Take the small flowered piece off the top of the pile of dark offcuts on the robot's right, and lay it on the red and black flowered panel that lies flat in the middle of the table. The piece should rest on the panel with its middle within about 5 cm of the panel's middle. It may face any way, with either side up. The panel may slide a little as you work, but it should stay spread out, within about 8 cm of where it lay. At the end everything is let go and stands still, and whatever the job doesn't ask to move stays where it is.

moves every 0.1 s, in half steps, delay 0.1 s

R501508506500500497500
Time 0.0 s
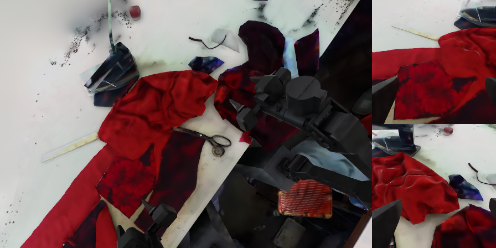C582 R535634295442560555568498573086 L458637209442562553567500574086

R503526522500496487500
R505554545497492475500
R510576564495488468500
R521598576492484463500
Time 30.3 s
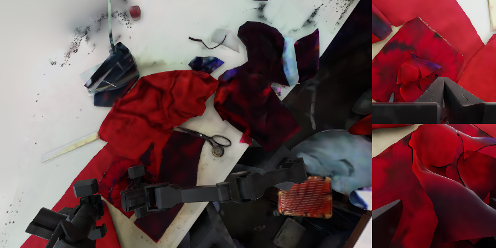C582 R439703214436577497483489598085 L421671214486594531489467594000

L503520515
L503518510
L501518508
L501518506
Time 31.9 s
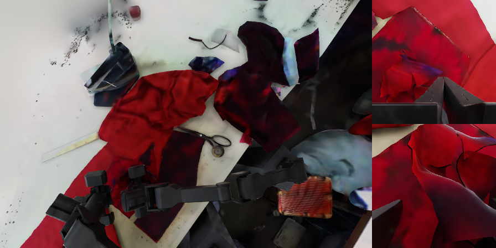C582 R439703214436577497483489598085 L422683219486594531489467594000

L500508503
L500510503
L500508503
L500510503
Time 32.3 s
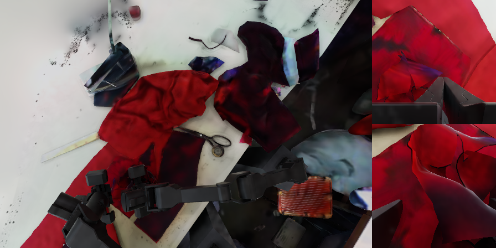C582 R439703214436577497483489598085 L422685219486594531490467594000

L502508501
hold
hold
hold
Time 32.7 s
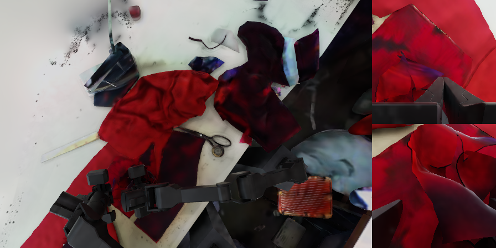C582 R439703214436577497483489598085 L422686219486594531489467594000

hold
hold
hold
hold
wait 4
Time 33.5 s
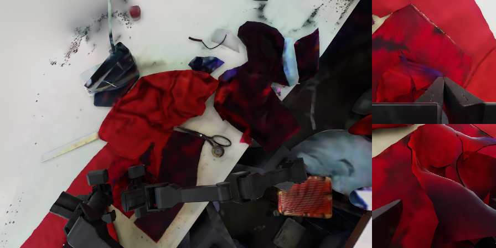C582 R439703214436577497483489598085 L422686219486594531489467594000

hold
L500500497501500498500
L502506494501500496500
L505506494502502494500
L502506494504502495500
L502508494504502495500
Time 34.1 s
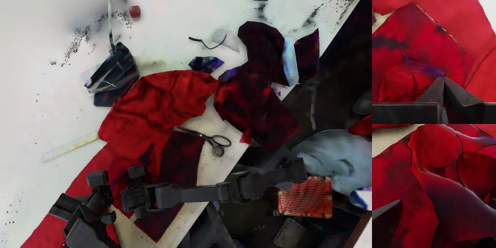C582 R439703214436577497483489598085 L423686218488594532489467594000

L501508493502500494500
L502508494502500494500
L502506494504500495500
L502508494504502495500
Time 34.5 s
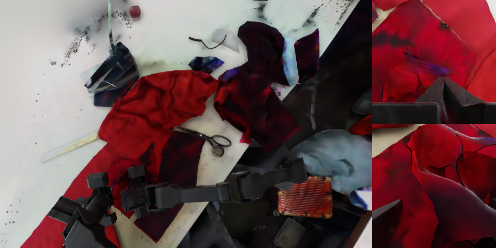C582 R439703214436577497483489598085 L423688217492594534488465593000

L502506494502502494500
L502506494502502494500
L502506494
L501508496504500495500
